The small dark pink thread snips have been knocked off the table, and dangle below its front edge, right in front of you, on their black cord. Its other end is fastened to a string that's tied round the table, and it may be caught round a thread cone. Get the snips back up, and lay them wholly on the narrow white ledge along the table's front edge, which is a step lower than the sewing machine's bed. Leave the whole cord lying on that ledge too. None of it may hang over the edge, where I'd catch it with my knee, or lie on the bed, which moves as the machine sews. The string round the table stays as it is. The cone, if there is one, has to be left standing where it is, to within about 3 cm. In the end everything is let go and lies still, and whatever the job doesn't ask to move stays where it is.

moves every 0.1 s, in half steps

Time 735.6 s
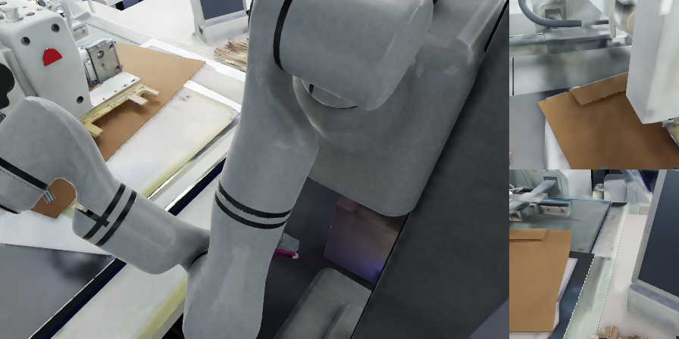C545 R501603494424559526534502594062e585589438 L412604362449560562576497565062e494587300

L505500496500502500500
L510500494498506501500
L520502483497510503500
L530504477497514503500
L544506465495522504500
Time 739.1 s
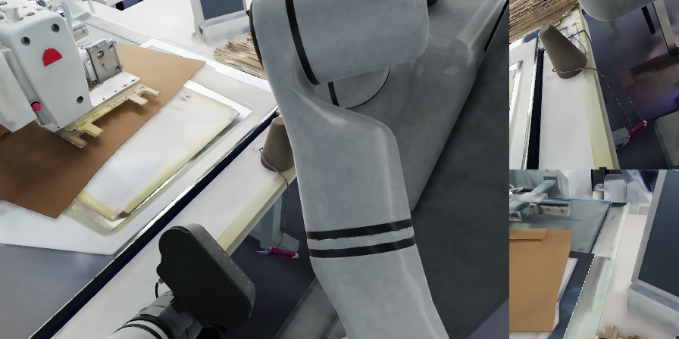C545 R501603494424559526534502594062e585589438 L493622324524564573565545439062e524568270

L537528503502516509500e523494499
L529530512503512510500e523496502
L533546517504518520500
L530538517505514512500
L524538522506512513500
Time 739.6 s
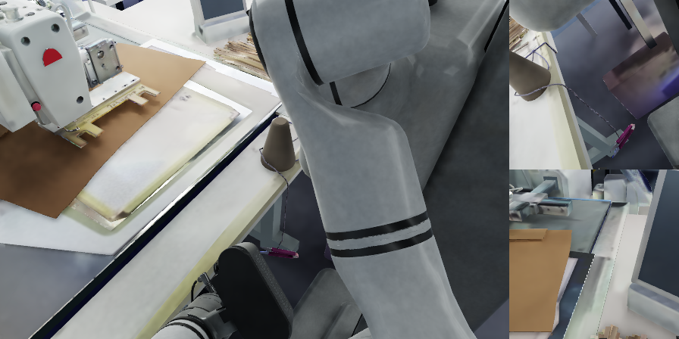C545 R501603494424559526534502594062e585589438 L501631327527565571548555432062e530570273

L525552529506516519500
L525546529504512515500
L522544532506512516500
L526552533507516520500
L520542530504512517500
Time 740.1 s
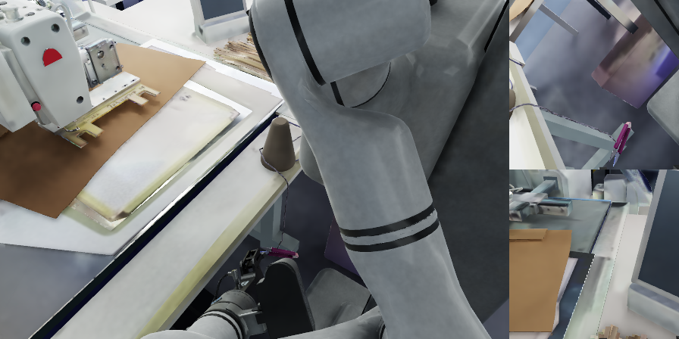C545 R501603494424559526534502594062e585589438 L508644334526566570528565429062e536574280

L519544531501512517500
L521552537500516521500
L517540533500510516500
L513538534500510518500
L515548540495514525500
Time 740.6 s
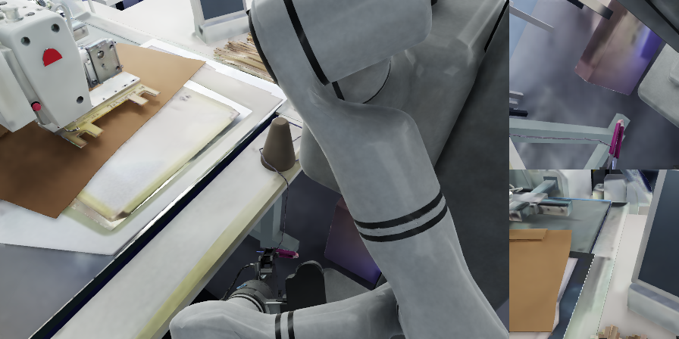C545 R501603494424559526534502594062e585589438 L512656342523571566506567426062e542577288

L511536535497508518500e526492512
L510534536498506520500e525488505
L512548532494512526500
L509534529494508518500
L506534535496508520500
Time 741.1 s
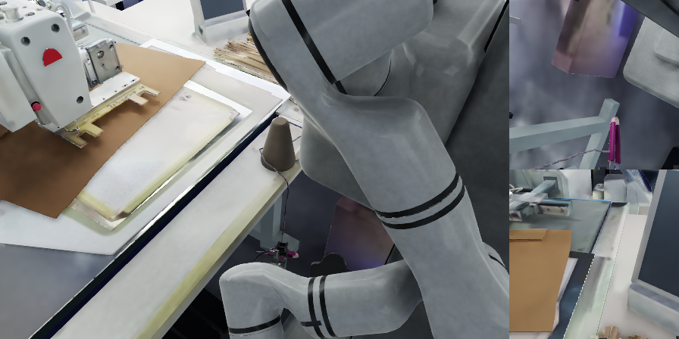C545 R501603494424559526534502594062e585589438 L515666351515577561486563424062e549576293

L511544541494512526500e522488507
L511534535497506518500e511486491
L506532516495506515500
L507534515493508516500
L509526526497506515500e504496499
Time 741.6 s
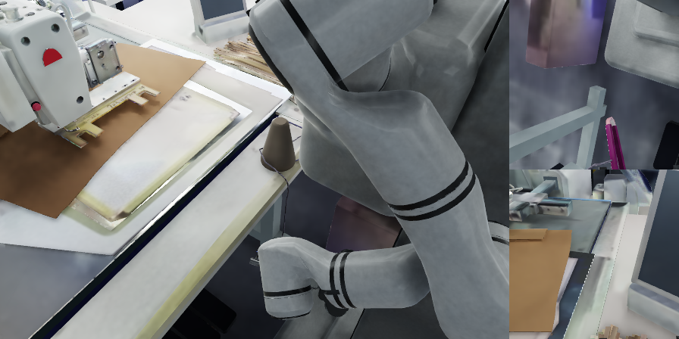C545 R501603494424559526534502594062e585589438 L518675359506581558469557424062e552574296

L506520516498502510500e493496482
L504518505496504508500
L502516506496506508500
L505512512498504507500e490502488
L505512512500502506500e487500482
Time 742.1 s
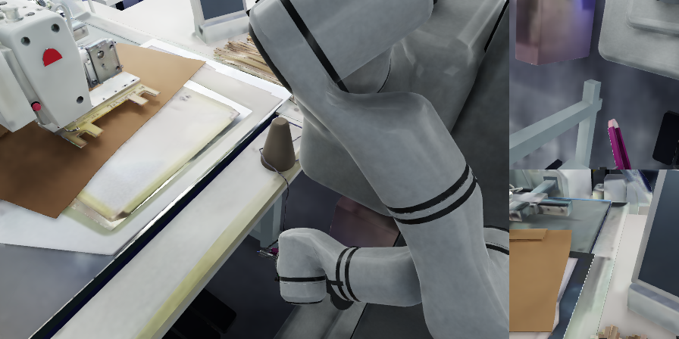C545 R501603494424559526534502594062e585589438 L519678363502583556464553423062e551574294

L503512503498504507500
L503512503497504505500
L505510509498504504500e491504492
L504506507e488502489
L499504498
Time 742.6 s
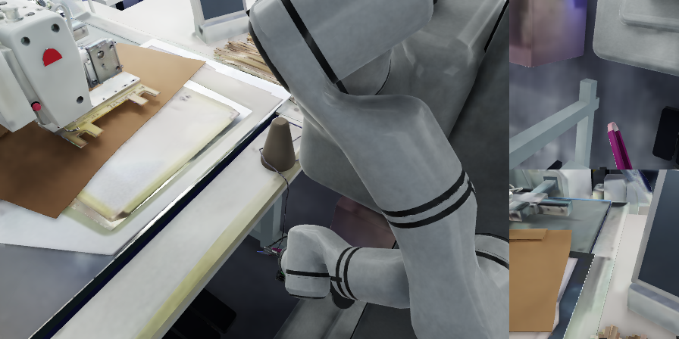C545 R501603494424559526534502594062e585589438 L520681364501583555459551424062e550574292

hold
hold
hold
L501506504498498501495
L502512509497498503495
L508526525496498501492
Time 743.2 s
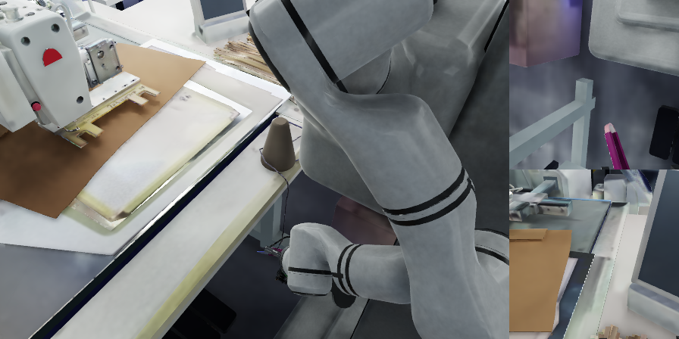C545 R501603494424559526534502594062e585589438 L520683365499585553459548423057e550575295

L510538536491496502494e501522541
L510544546491496502493e495524546
L503540544494500505495
L502528533
L501522528500498500495
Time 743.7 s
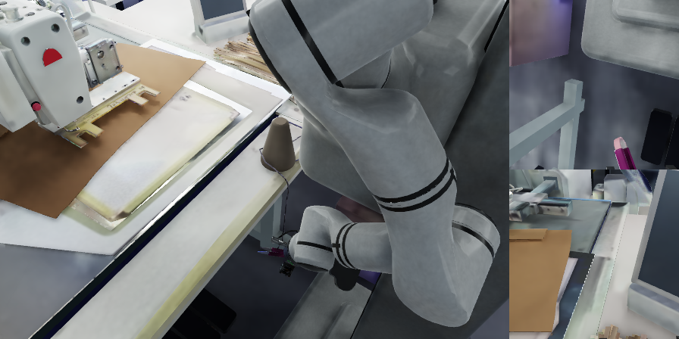C545 R501603494424559526534502594062e585589438 L522693373497588548461543419048e550580305

L500524521
L497522521
L499514514
L499510511
L499512511
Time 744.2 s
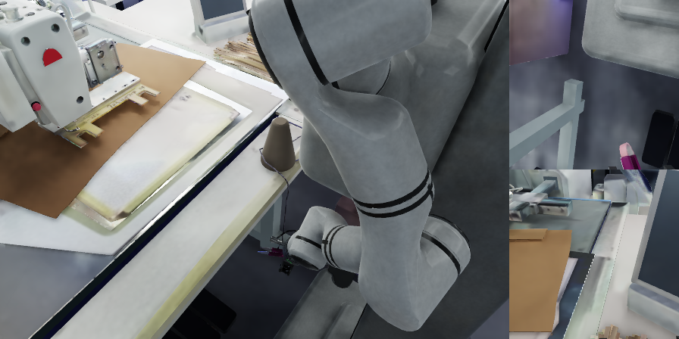C545 R501603494424559526534502594062e585589438 L522697376497588548461543419045e544584304

L499512511
L499510511
L499508508
L498506507
L499508508
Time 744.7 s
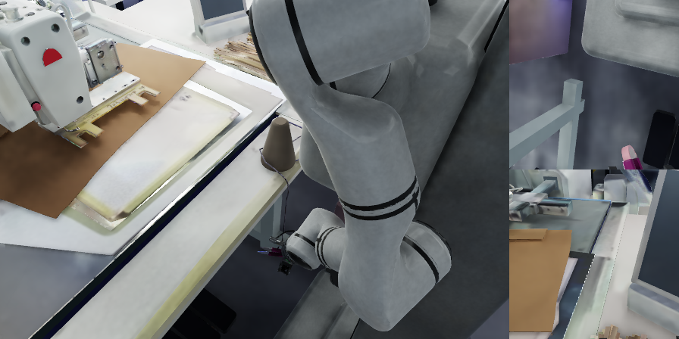C545 R501603494424559526534502594062e585589438 L521700378497588548461543419045e540586305

L501504507498500501460
L501500504500502503460
L500498503501502502469
L498500501500502500489
L500502500500502500492
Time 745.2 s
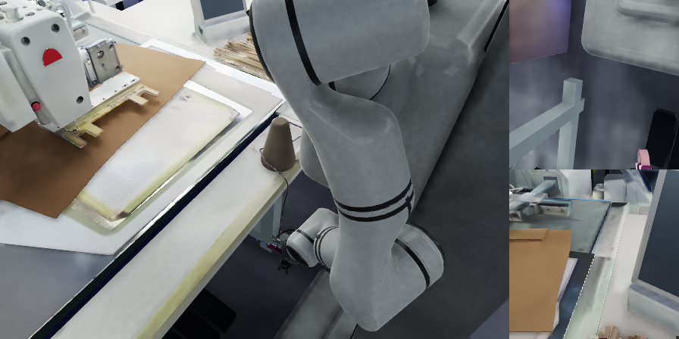C545 R501603494424559526534502594062e585589438 L521700378496588548460542419008e538587304

L500500500500500500492
L500500500500500500492
hold
hold
hold
